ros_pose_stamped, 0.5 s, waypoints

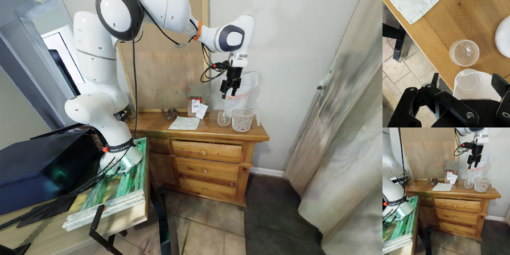R 645 -21 211, -7 18 -98, 95 31 -1, 88. Camera 232 -582 371, 24 86 -46, 94 -32 -10
pose: {position: {x: 0.6448, y: -0.0214, z: 0.2114}, orientation: {x: -0.584, y: -0.806, z: -0.054, w: 0.081}}
gripper: {position: 0.0876}

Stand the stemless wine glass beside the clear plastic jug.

pose: {position: {x: 0.6450, y: -0.0288, z: 0.2245}, orientation: {x: -0.578, y: -0.809, z: -0.059, w: 0.087}}
